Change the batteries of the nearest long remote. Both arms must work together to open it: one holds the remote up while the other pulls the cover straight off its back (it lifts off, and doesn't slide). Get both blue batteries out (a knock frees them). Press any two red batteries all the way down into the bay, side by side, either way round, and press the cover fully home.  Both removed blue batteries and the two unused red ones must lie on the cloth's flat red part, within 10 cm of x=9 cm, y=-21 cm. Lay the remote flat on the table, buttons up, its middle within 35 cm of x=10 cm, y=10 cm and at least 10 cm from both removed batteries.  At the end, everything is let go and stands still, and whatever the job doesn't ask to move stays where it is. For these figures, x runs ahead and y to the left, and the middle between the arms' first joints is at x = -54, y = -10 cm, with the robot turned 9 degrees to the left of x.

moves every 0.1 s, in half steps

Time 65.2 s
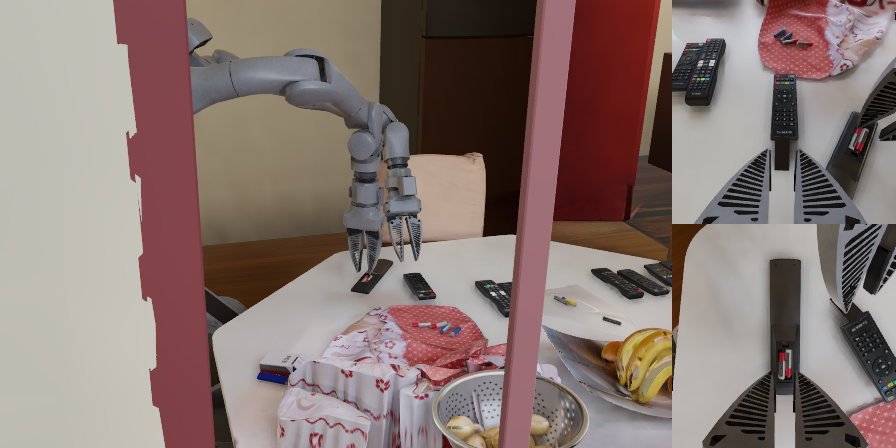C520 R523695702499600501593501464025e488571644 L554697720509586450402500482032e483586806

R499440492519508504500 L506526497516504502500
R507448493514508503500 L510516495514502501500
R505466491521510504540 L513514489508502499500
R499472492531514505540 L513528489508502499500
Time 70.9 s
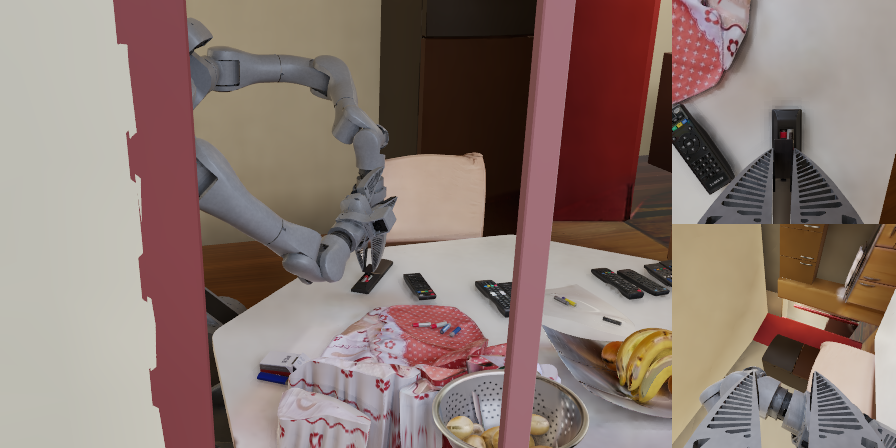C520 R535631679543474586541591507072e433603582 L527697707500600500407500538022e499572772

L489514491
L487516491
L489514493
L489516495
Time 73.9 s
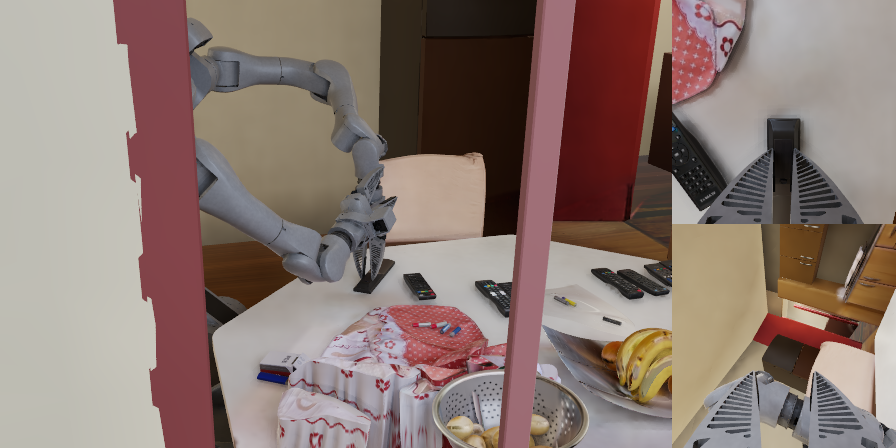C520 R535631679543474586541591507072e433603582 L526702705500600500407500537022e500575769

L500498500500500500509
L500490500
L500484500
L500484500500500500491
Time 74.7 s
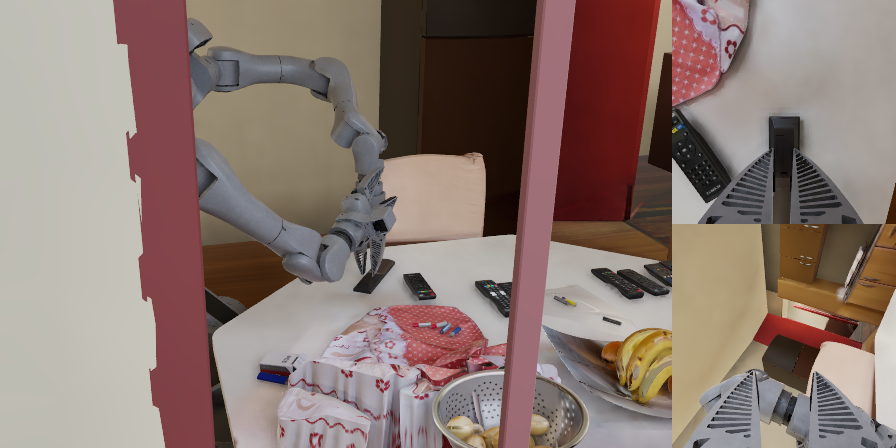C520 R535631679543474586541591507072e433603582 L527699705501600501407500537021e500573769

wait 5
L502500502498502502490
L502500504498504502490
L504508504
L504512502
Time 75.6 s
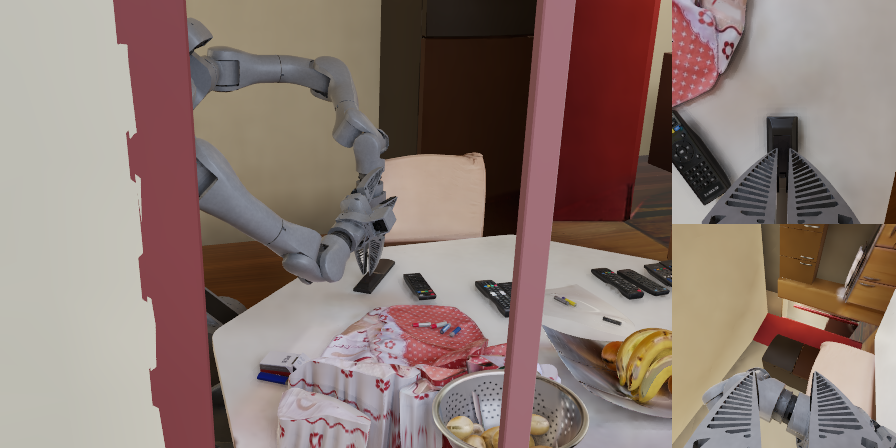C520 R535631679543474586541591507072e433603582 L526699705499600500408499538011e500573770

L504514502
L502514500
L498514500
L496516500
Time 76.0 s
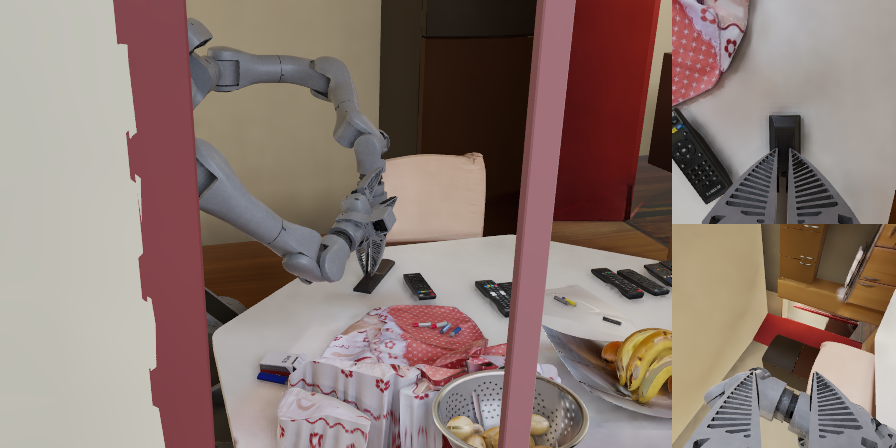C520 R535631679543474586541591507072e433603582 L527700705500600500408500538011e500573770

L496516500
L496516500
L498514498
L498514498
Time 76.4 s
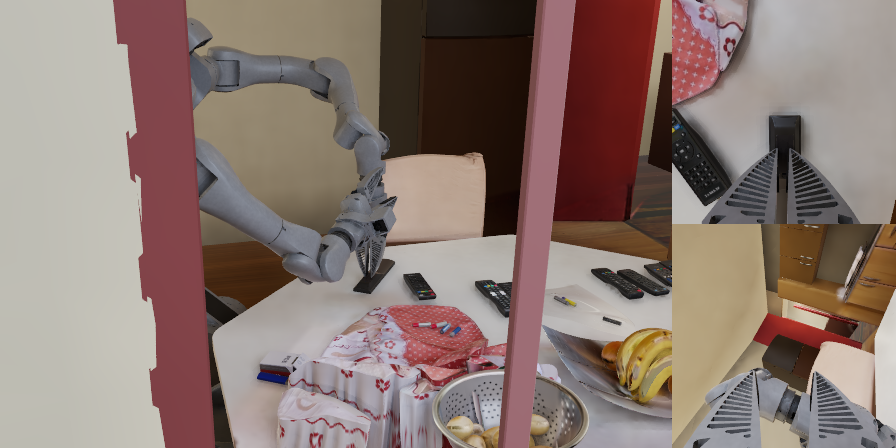C520 R535631679543474586541591507072e433603582 L527701705500600500408500538011e500573770

L496514500
L496514500
L496514500
L496514500
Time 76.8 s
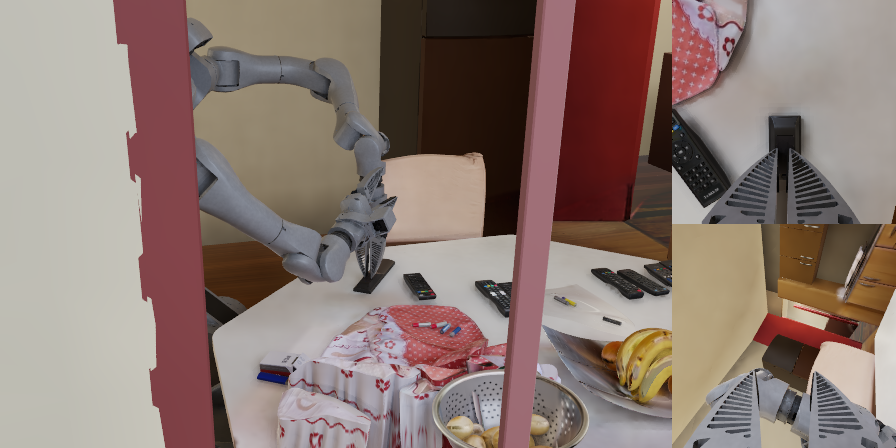C520 R535631679543474586541591507072e433603582 L527701705500600500408500538011e500574770

L496514500
L496514500
L498514500
L496512500
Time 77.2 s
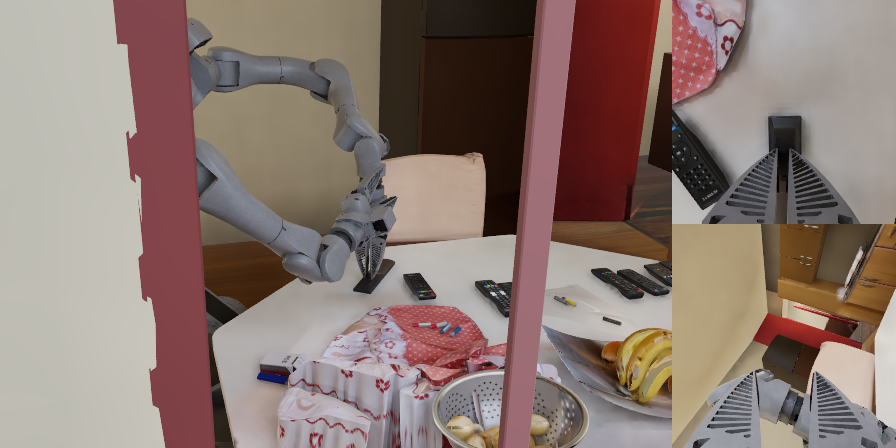C520 R535631679543474586541591507072e433603582 L527702705500600500408500539011e500574770

L500500500
hold
L500500500
L500498500
L500496500
L500494502
L500492502
L500492500
L500492500
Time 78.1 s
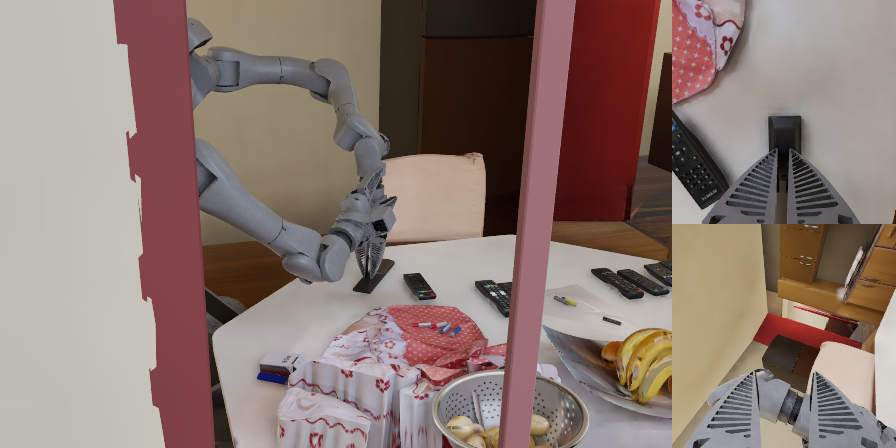C520 R535631679543474586541591507072e433603582 L527702705499600500408499539011e500574770

L502488500
L502484500
L504482500500498498529
L504482502500498500529
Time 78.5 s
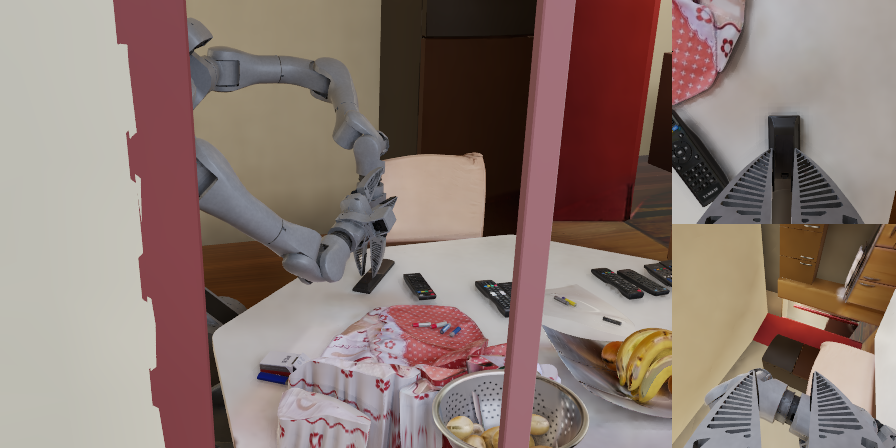C520 R535631679543474586541591507072e433603582 L526701705499600500408499539024e500573770

L504484500500500500539
L504488500500500500526
L504492498500500500513
L502492498
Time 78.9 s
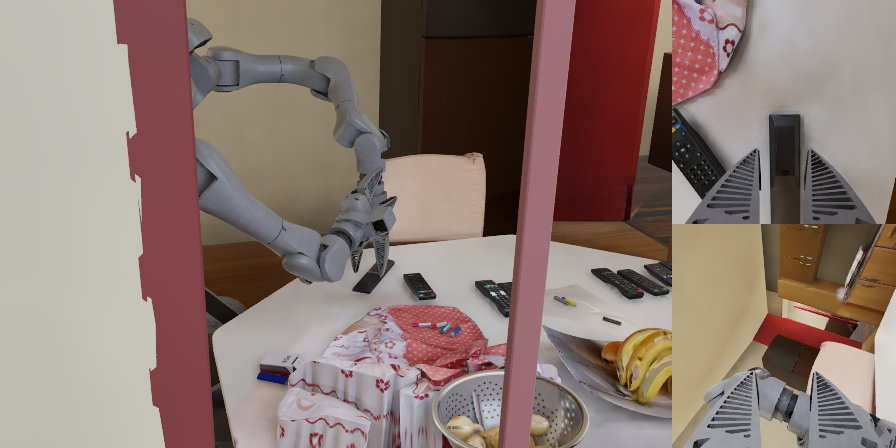C520 R535631679543474586541591507072e433603582 L527699706499600500408499539061e500573770

L502492498
L502492500
L502496500
hold
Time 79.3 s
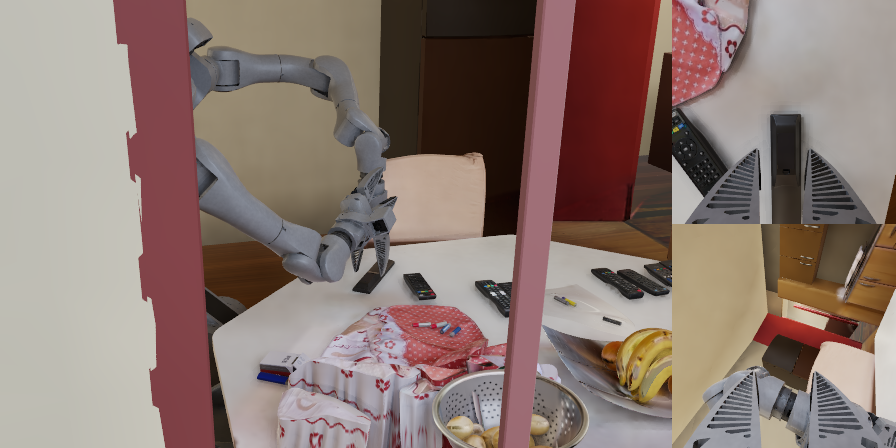C520 R535631679543474586541591507072e433603582 L527699705499600500408499539061e500572770

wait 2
L496524500
L492550501500498498500
L490550501
L490534505
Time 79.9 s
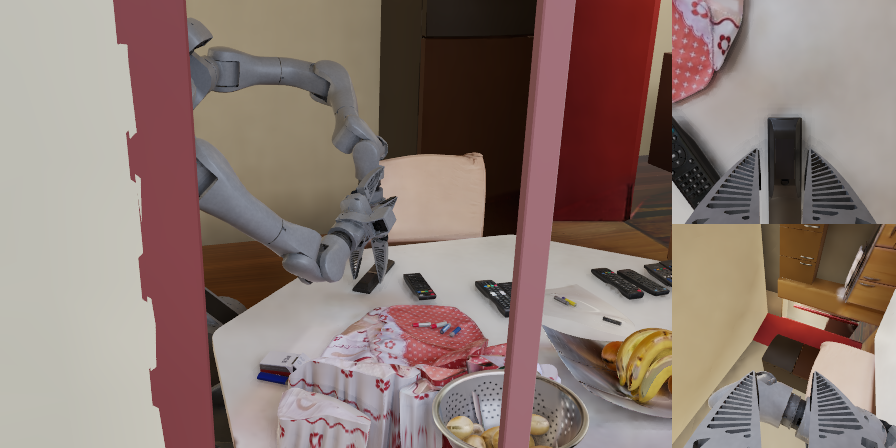C520 R535631679543474586541591507072e433603582 L526704705500600499408500538061e500575770

L498518504
L498514502
L498512502500500500474
L498510502500500500474
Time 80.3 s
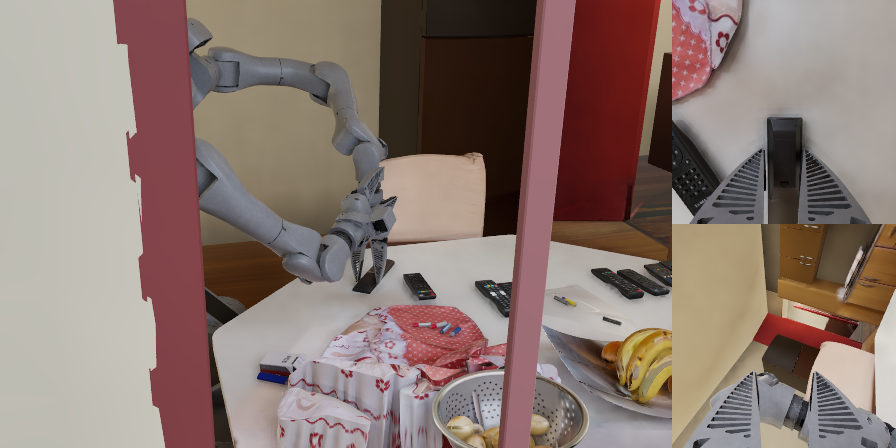C520 R535631679543474586541591507072e433603582 L526705705500600499407500538044e500576769

L498510502500500500489
L498510502500500500495
L498510502500500500495
L498510502500500500495
L498508502500500500460
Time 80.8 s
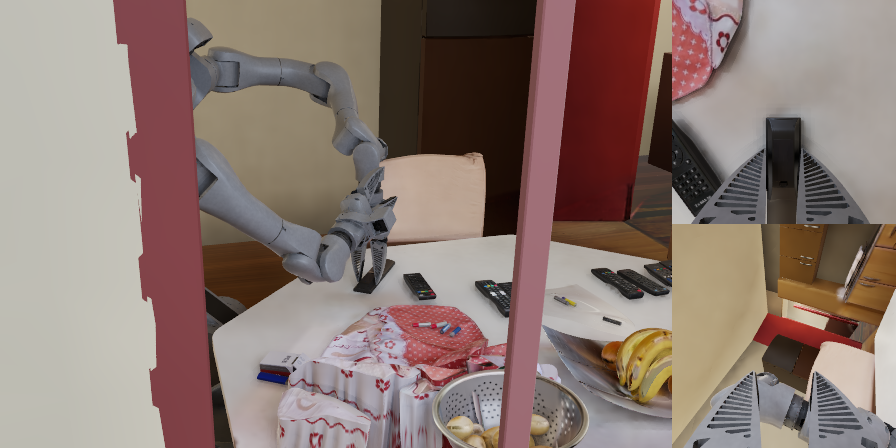C520 R535631679543474586541591507072e433603582 L527705705500600499407500538041e500576770

L498508502
L498510502
L498510502
L498508502
L498478500498496502490
L500450500495494507490
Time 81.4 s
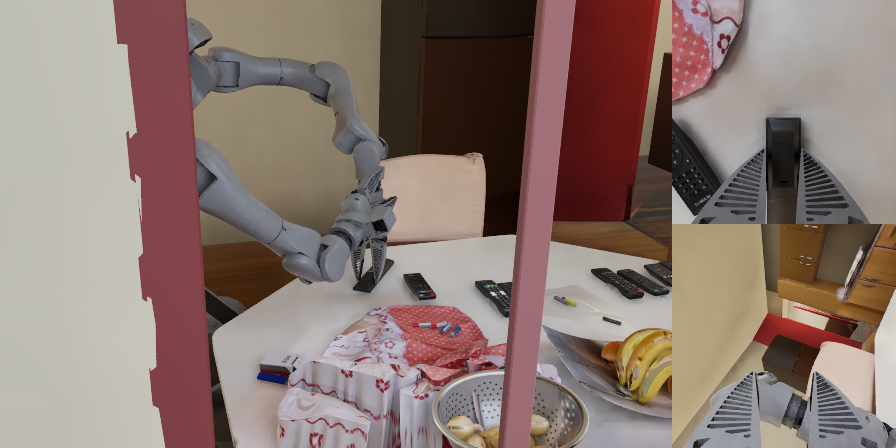C520 R535631679543474586541591507072e433603582 L526703705498600498407499537041e500576771

L502452500494494505490
L512450497487488507490
L507444493480480516490
L516444496478476518490
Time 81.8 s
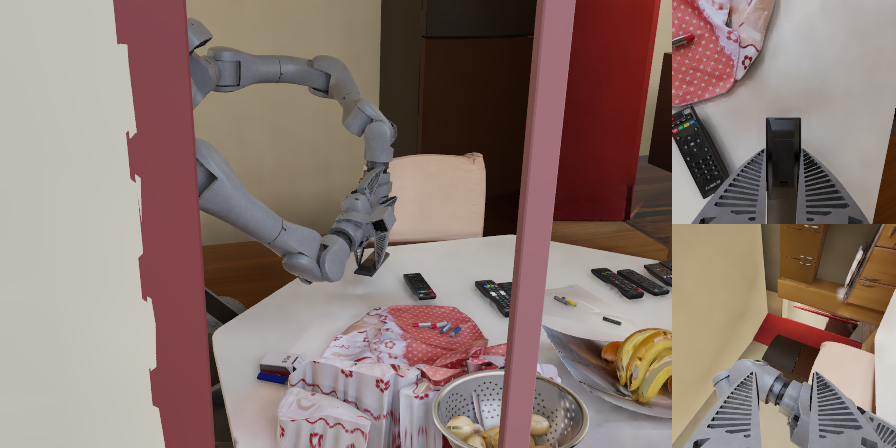C520 R535631679543474586541591507072e433603582 L527692704490599487404494527041e498572779

L516450498478476518490
L512456499476476521490
L508460499476476521490
L508462499476474521490
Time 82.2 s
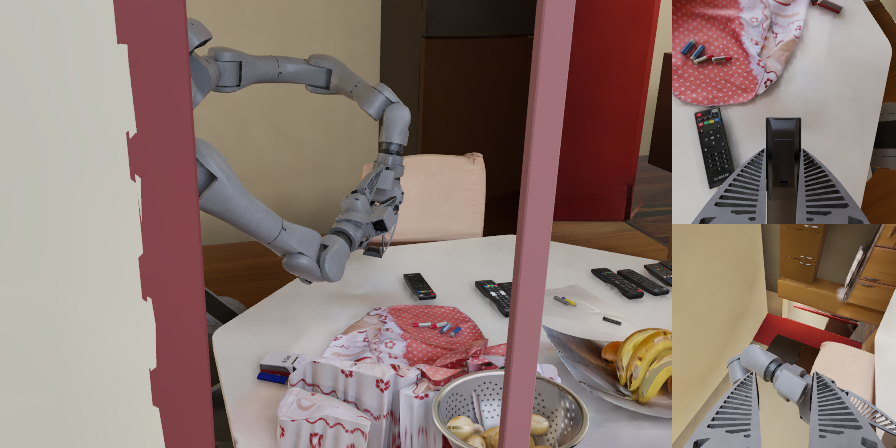C520 R535631679543474586541591507072e433603582 L530681702482593468402485513040e495572788

L508460499476476523490
L510460501476476523490
L512458499476476521490
L512460501478476520490
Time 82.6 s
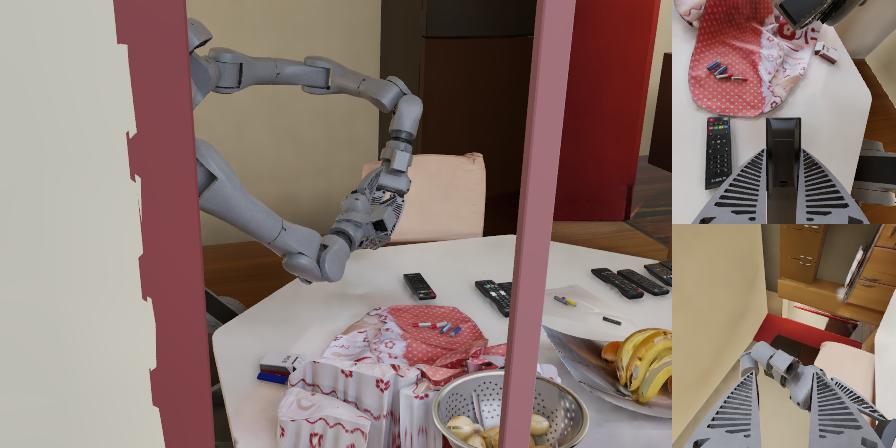C520 R535631679543474586541591507072e433603582 L532672701476584451404474502040e492573794

L512460503478476522490
L514460503476476523490
L516460502476476521490
L516460502476476521490e488504519
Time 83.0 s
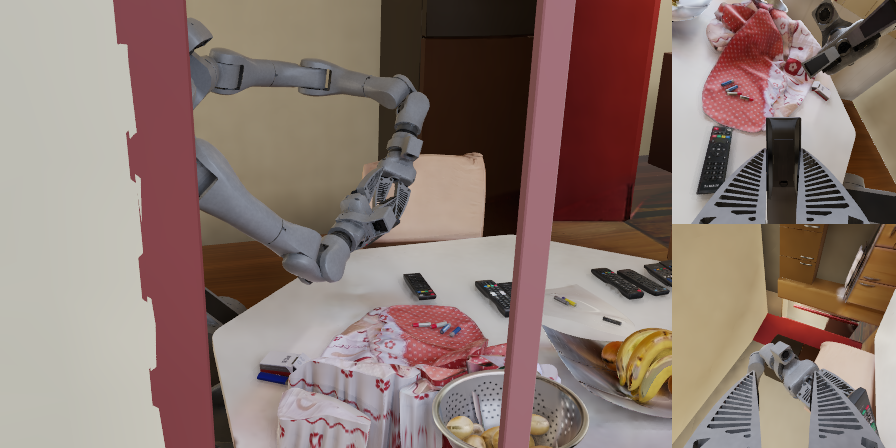C520 R535631679543474586541591507072e433603582 L535662700474568431410457491040e489576799

Re496510502 L518458502476476523490e490504517
Re496510502 L531452505478476518490
R494508501 L524450502476476519490
L519460504476476523490
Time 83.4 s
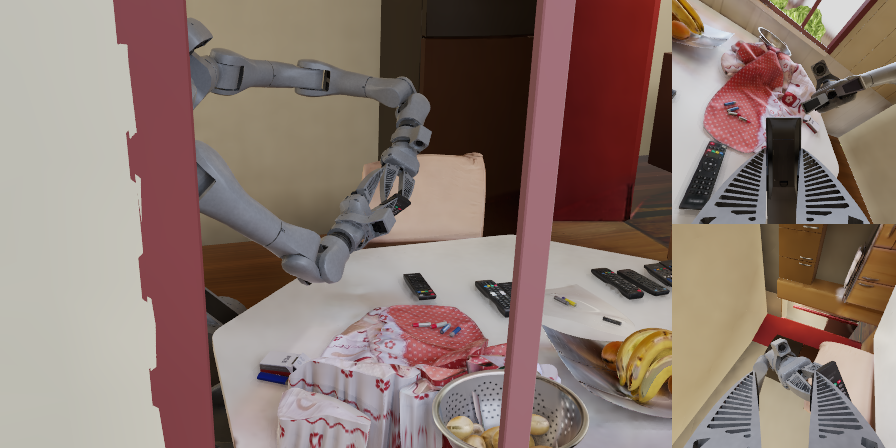C520 R535632679543474586540591507072e432604582 L540650699479551417419443486040e486577803

L521462508478476522490
L523462508478476522490
L525462507478476522490
L525462509478476522490
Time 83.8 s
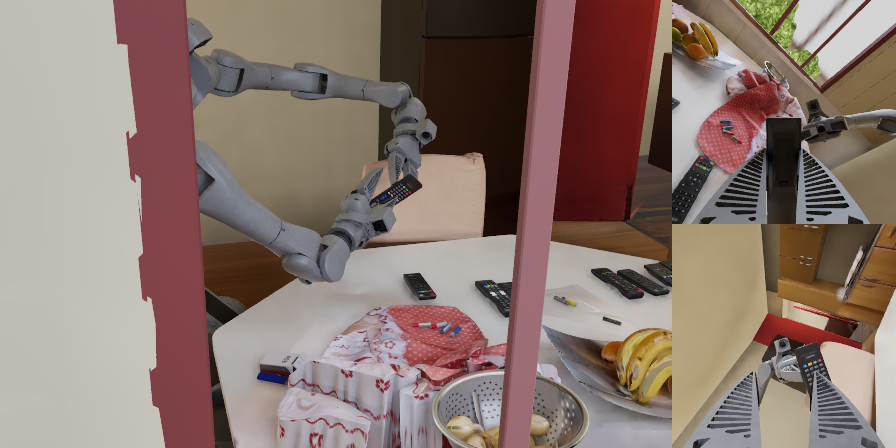C520 R535631679543474586541591507072e432604582 L545639699488533406430430484040e483580807

L525462509478476522490
R505498508 L525464509478476522490
R510496517 L525464509478478522490
R510492521 L521468510480480522490
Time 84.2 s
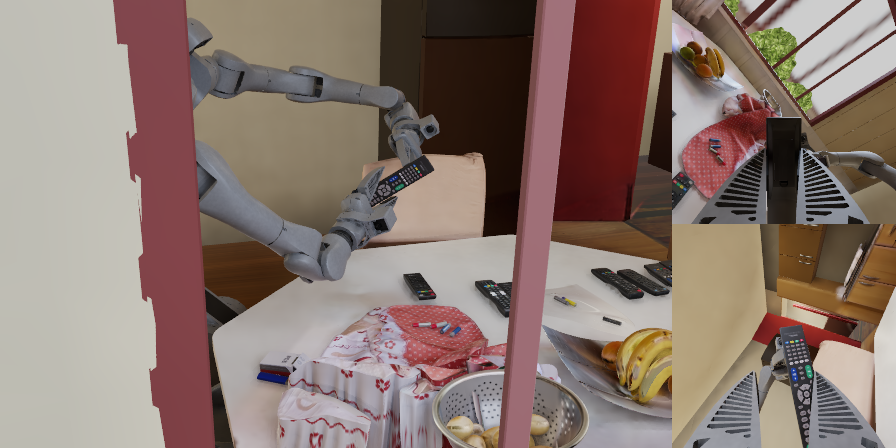C520 R535632682543474587540591507072e433604582 L551629700500516401444418487040e480583810

R512490517 L519474508482482518490
R511492513 L513482507485486514490
R509492505 L507494505493492509490
R509492505 L506494503495494507490
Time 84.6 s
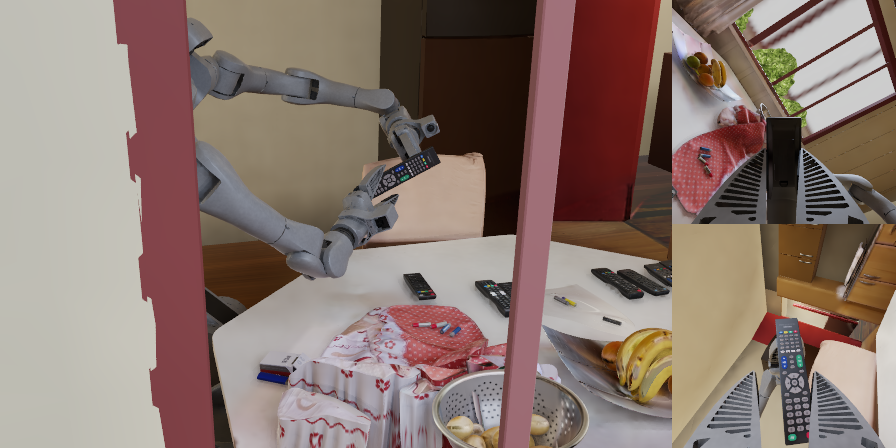C520 R536631684543474587540591507072e434605582 L554624701508508401451413489040e477585813

R509492505 L506488501493494507490
R509492505 L506490501493494507490
R508492503 L506492501493494507490e489516507
R508492503 L504494502495494507490e489516507
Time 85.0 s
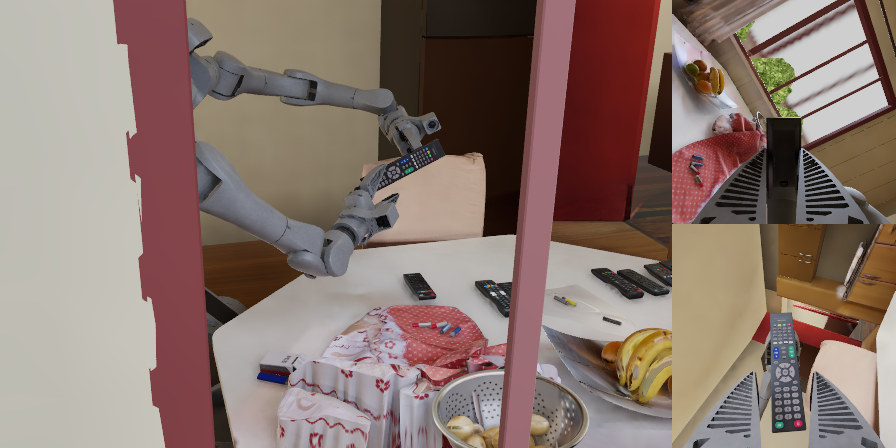C520 R537631685543474587540591507072e435605583 L557620702513503401454411492040e476586814

R508492503 L496506500497496508490
R508490503 L498502500497498506490
R508490501 L500496502494498505490
R508492501e500510502 L502496502494496505490
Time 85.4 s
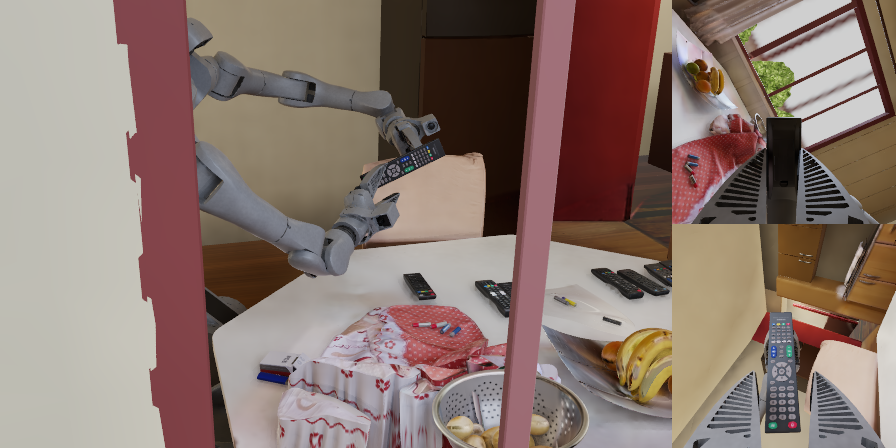C520 R537631686543474587540591507072e435605583 L557620702514501401457410493040e475587815

R508492501e498510502
R498508500
R498504498
hold
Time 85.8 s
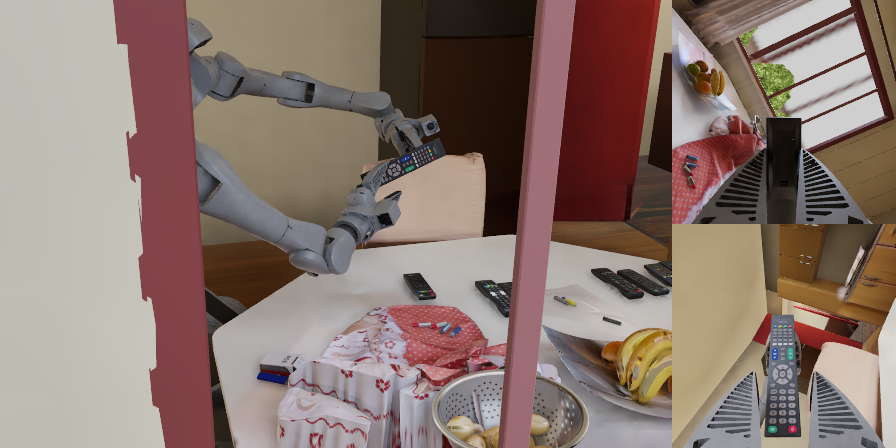C520 R538630686543474586541591507072e435606583 L557620702515500401459409494040e474587815

hold
hold
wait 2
R510490521500500498493
R522482540498500496493
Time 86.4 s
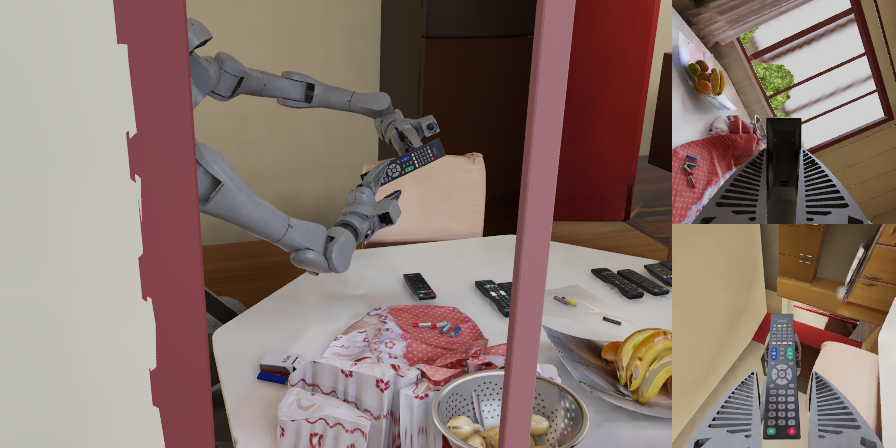C520 R539630688543475587541591507068e436606584 L557620702515500401459409494040e474587815

R527476547
R527476543
R519482530
R514486517
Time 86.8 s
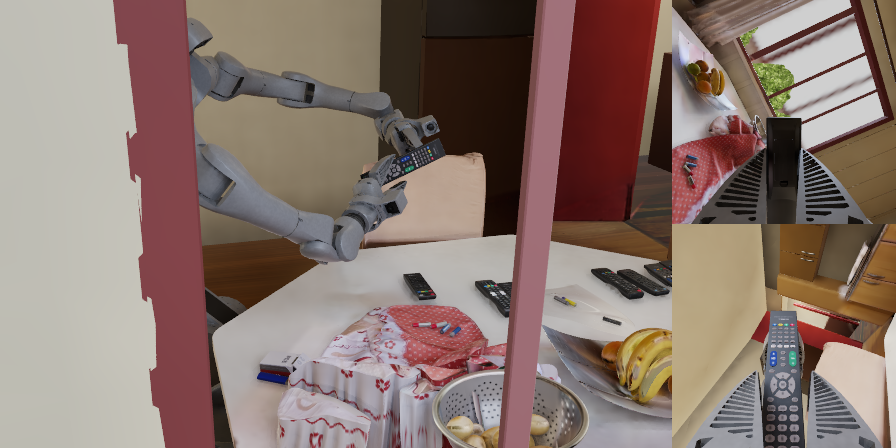C520 R542627695542475587542591506065e440607585 L557620702515500401459409494040e474587815

R511490507
R508492503
R508492499500502500478
R508492499500502500478
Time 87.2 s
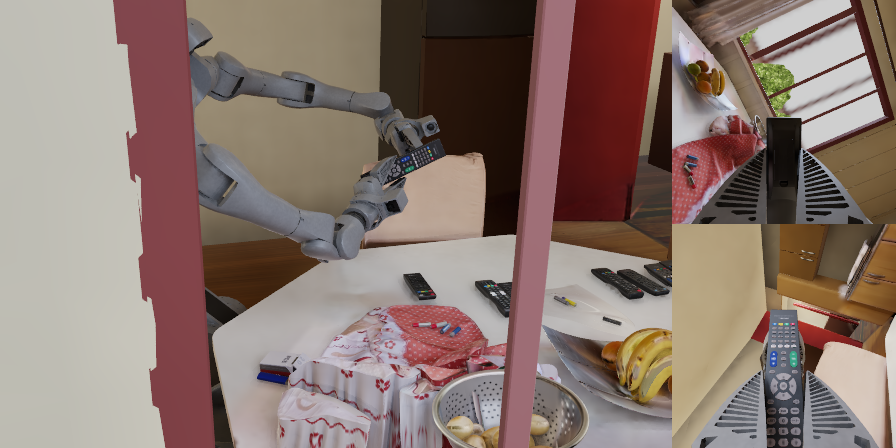C520 R542627697542475587542591506051e441607586 L557620702516500401459409494040e474587815

R508492497502502498491
R508494497502502498493
R506494497502502500493
R504496498500502500493 L496502498
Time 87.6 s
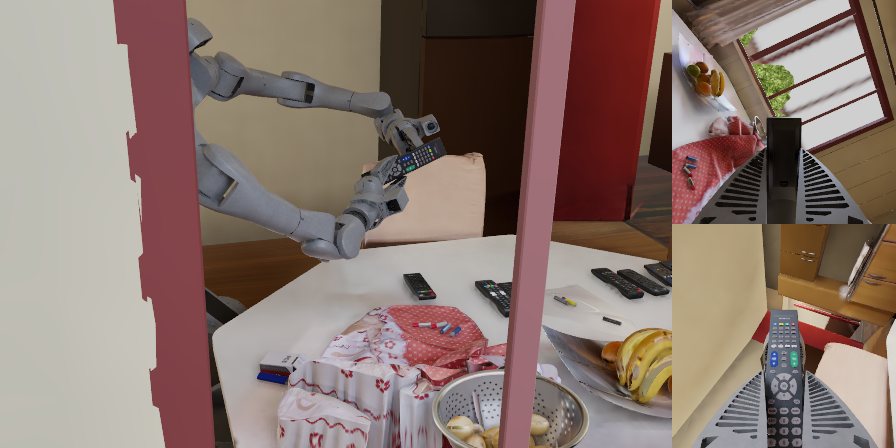C520 R543626697542474587542591506050e441607586 L557619702516499401458409494039e474587815

R504498498500500500460 L496502498
R504500498 L498504498
R504500498 L498504498
R504498498 L498504500
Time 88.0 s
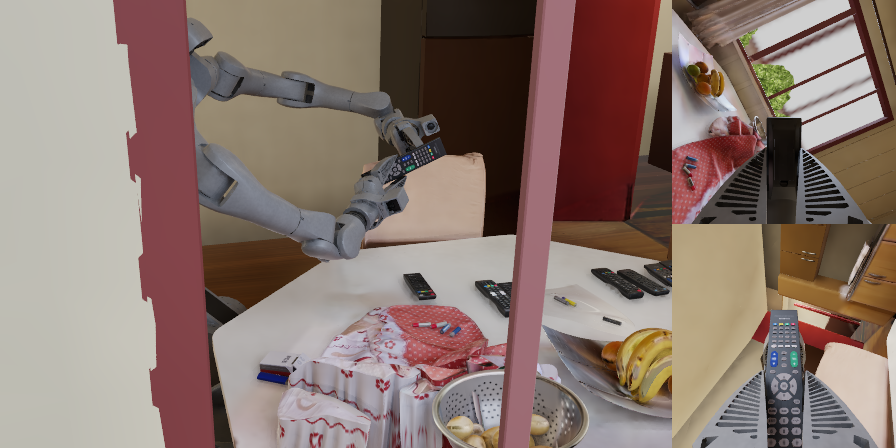C520 R543626697542474587542591507050e441607586 L557619702516500401458409494039e474587815

R504498498 L498504500
R504498498 L496504498502502500523
R504500498 L496504498502502500523
L496504500502502500522
L502500502500500500505
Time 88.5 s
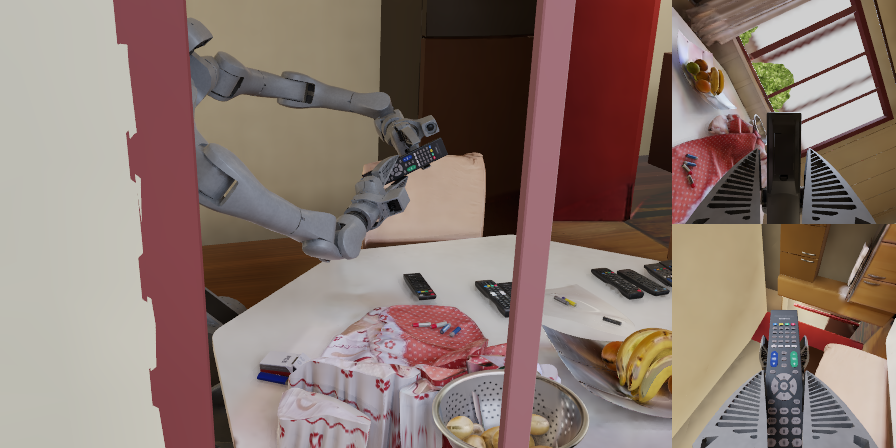C520 R544626696542474587542591506050e441607586 L557620702515500401459409494060e474587815

hold
hold
hold
L498498518500500500505
L496498535500500500505
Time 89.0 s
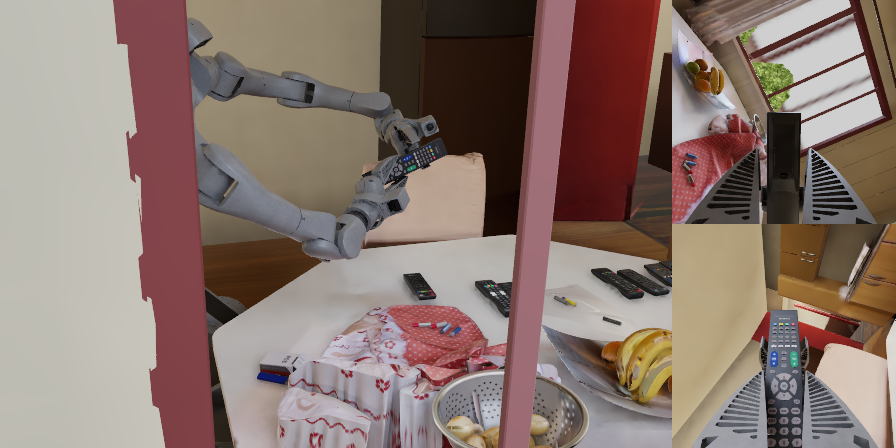C520 R544626696542474587542591506050e441607586 L556620704515499401459409494063e474587815

L494500557502498500506
L491500571
R496530496485500495490 L497500547
R491560493469500493490 L502502516
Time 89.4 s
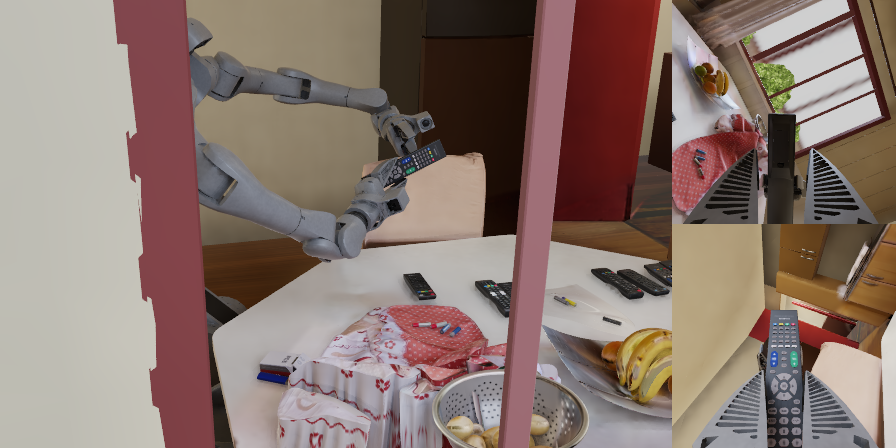C520 R543630696542480589544590500050e440607585 L555620713516500401459409493067e471585818

R489574489463502492490
R487568491463500490490e475494489
R485566493463500492490e477496490
R479576494463500494490
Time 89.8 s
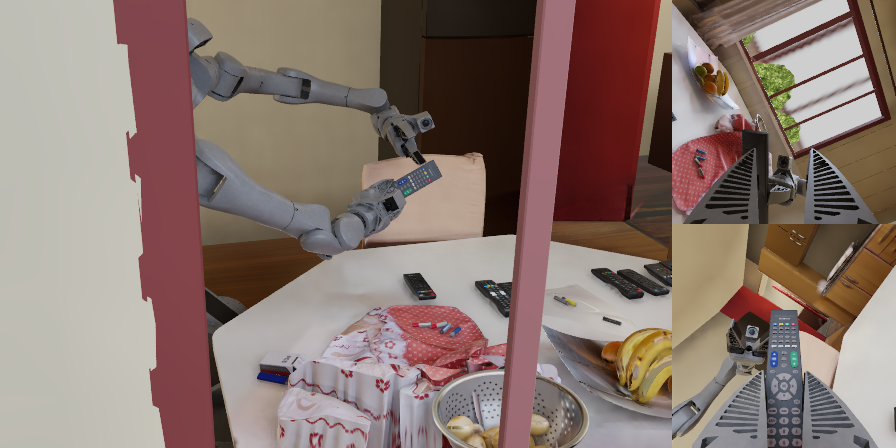C520 R541644695541502591550583476050e436604583 L555620713516500401459409493067e471585818

R476574497463500494490
R482566498465500492490
R480562500465500492490
R478562502463500492490
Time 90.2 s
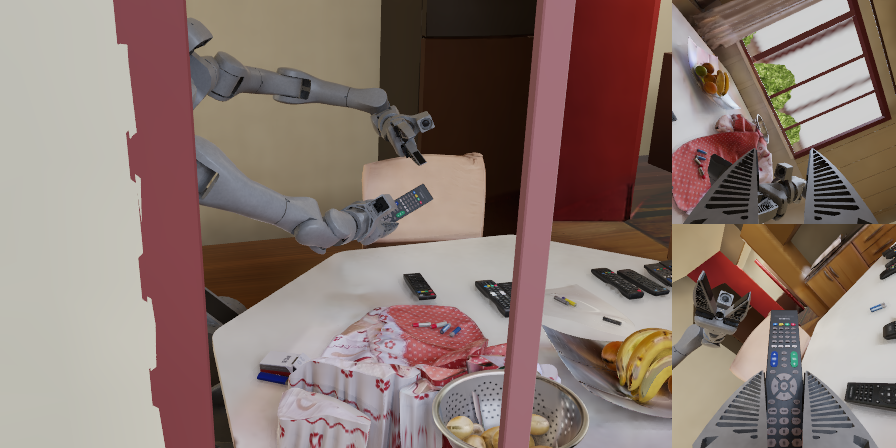C520 R537658694542524588555570455050e433602581 L555620714516500401459409493067e471585818

R476558504463498492490
R475560507463498492490
R473560509463498492490
R471558511465498492490
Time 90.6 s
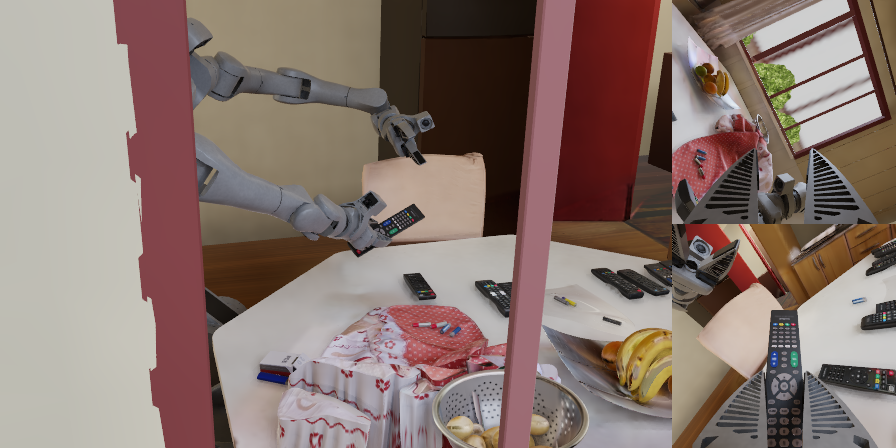C520 R533670695544544578559552438050e433601581 L555620714516500401459409493067e471585818

R469556513465498492490e500510502
R465556516463498492490
R456566519463498496490
R456562523463498494490 Le500510498
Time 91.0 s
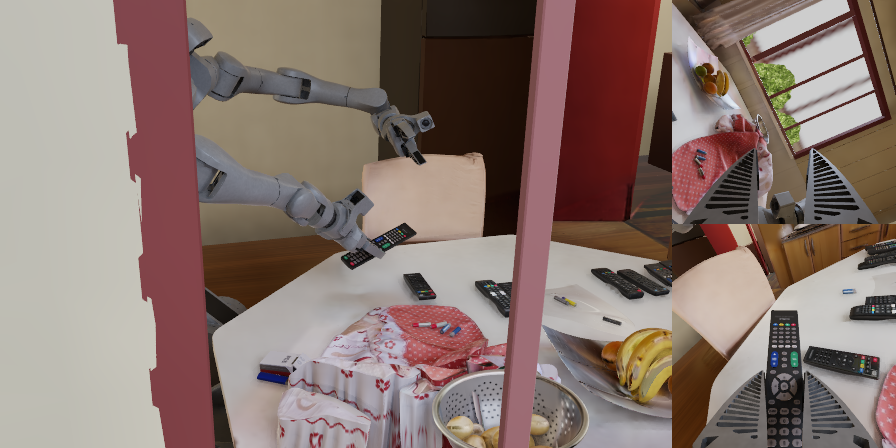C520 R529680697548560564561529426050e436603582 L555618714516500401458409493067e470585818

R458558524465498494490 Le500512498
R457556529465496494490 L496516500
R455556529463496494490 L500506502
R453554531463496494490
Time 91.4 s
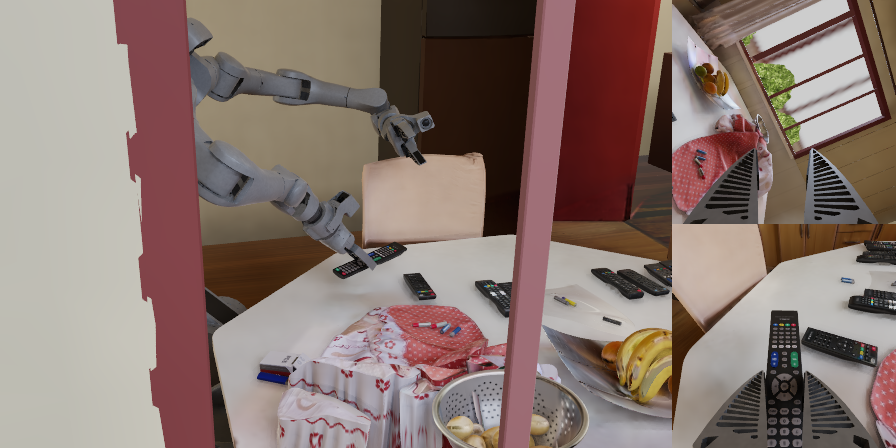C520 R524691700553572545562504421049e444607587 L555619714516500401459409493067e470586818

R464556526480496498490
R476556519496494500490e500540520
R490548501e485532508
R488542499
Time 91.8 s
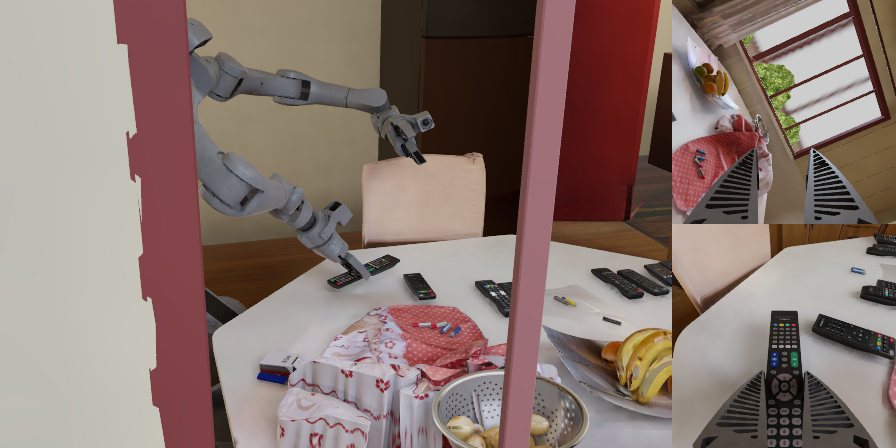C520 R521699703553573543564500423049e447612592 L555619714516500401459409493067e470586818

R492528501
R494518501
R492512501500500502517
R492508501500500502517
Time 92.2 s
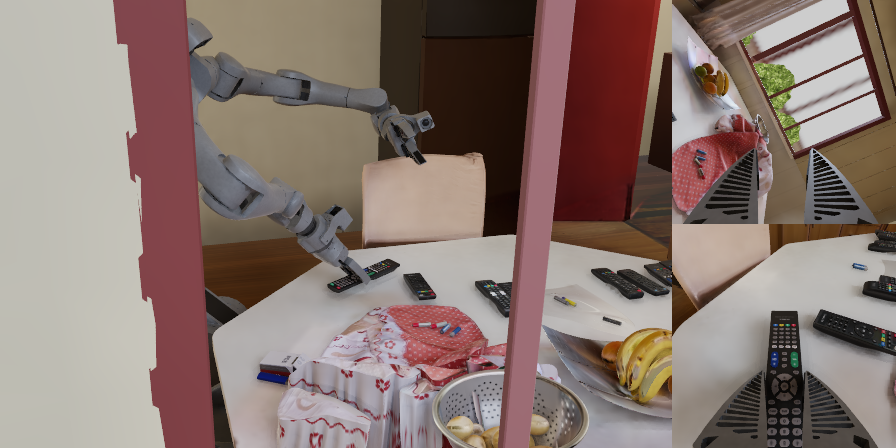C520 R521701703552574543564500423056e447614592 L555619714516500401459409493067e470586818

R492506501500500502516
R492508499
R492508499
R494506499
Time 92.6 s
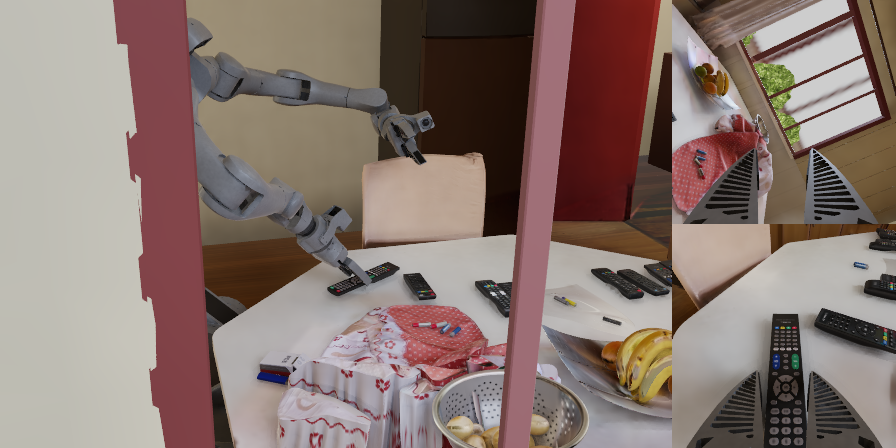C520 R520702703552574543564500423064e447614592 L555619714516500401459409493067e470586818

R498504498
R491494495500500500505
R485484490500500500506
R478468482498500500508
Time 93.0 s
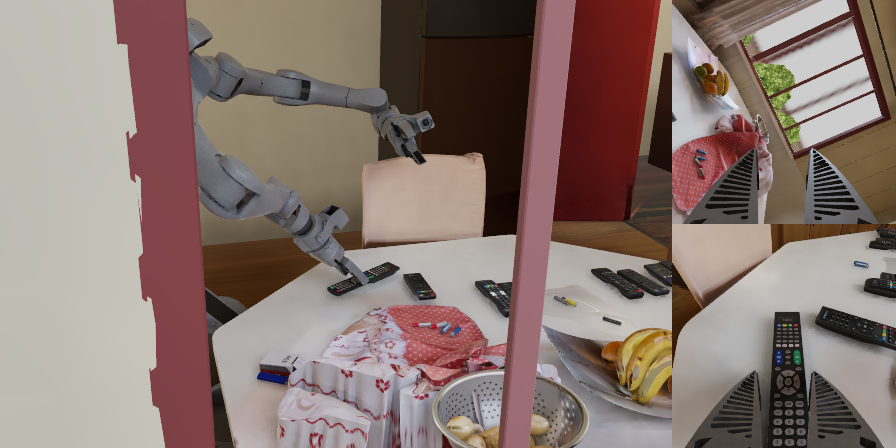C520 R517700702552574543564501423069e445613591 L555619714516500401459409493067e470586818

R477460476498500498506
R482464480
R486470481
R490474483
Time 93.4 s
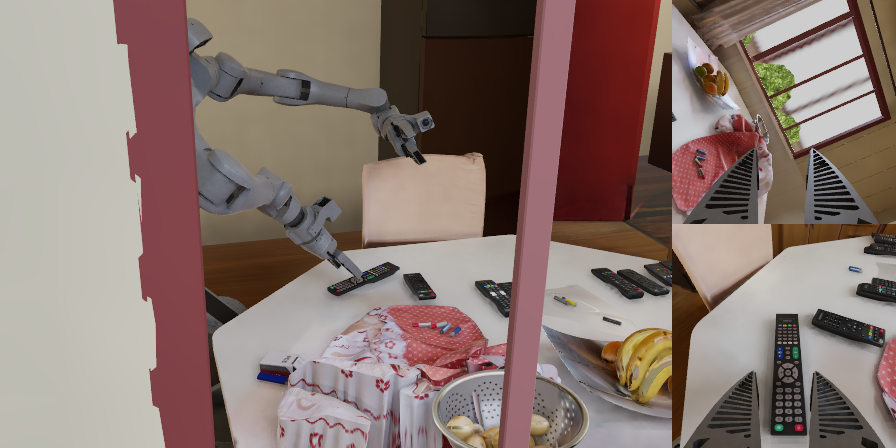C520 R513694699552574543564500423073e441609587 L555619714516500401459409493067e470586818

R490478485
R491482487
R493484491
R495486492
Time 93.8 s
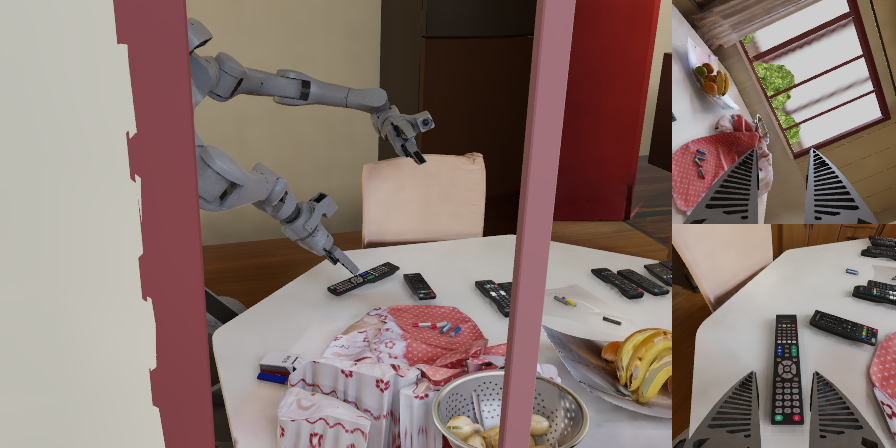C520 R511691697552574543564500423073e438607585 L555619714516500401459409493067e470586818

R497488492
R497490492
R495490494
R493490495
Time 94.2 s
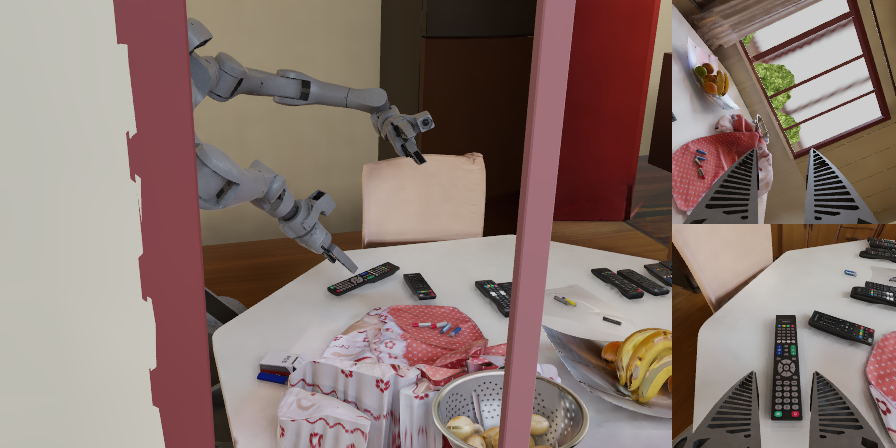C520 R510689696552574543563500423073e437606584 L555619714516500401459409493067e470586818

R497492494
R500494496
hold
hold
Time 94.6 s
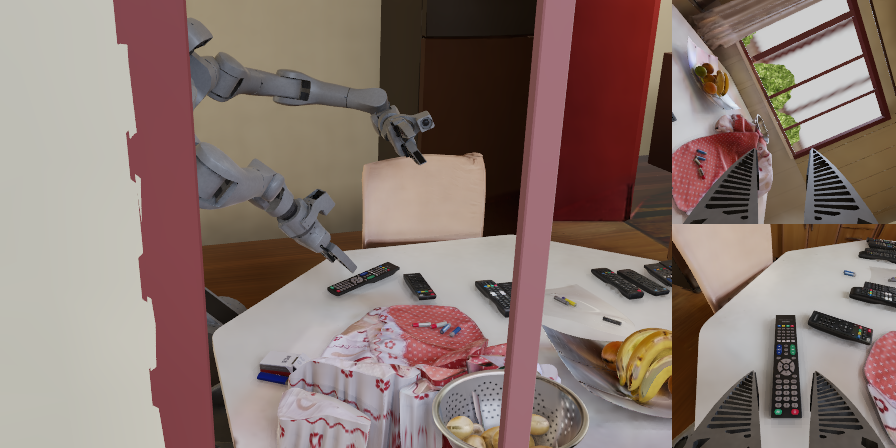C520 R510689695552574543563500423073e436606584 L555619714516500401459409493067e470586818

hold
hold
hold
hold
hold
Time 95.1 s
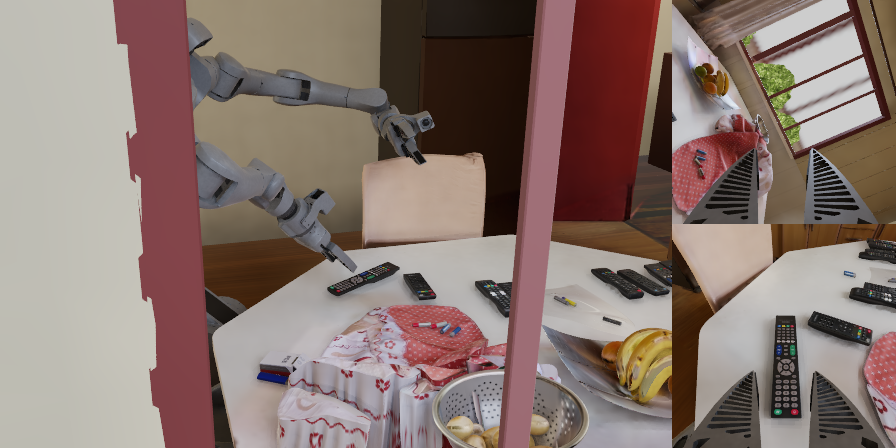C520 R510689695552574543564500423073e436606584 L555619714516500401459409493067e470586818

hold
hold
hold
hold
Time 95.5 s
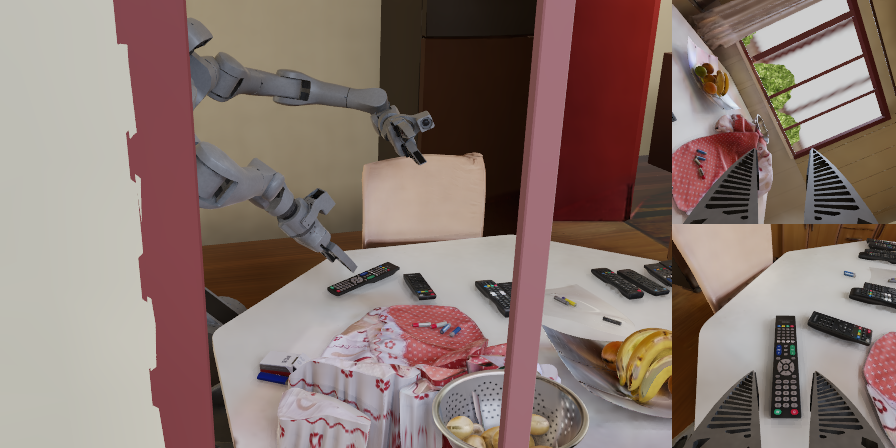C520 R510688695552574543564500423073e436606583 L555619714516500401459409493067e470586818

hold
hold
hold
hold
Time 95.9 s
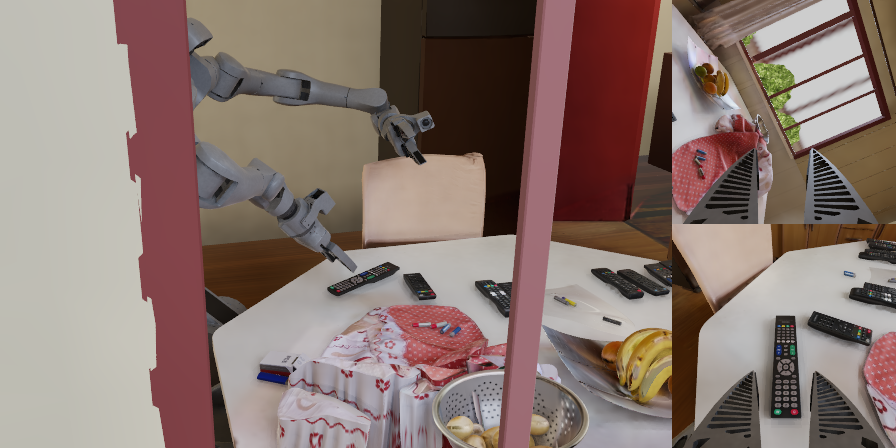C520 R510688695552574543564500423073e436606583 L555619714516500401459409493067e470586818

done
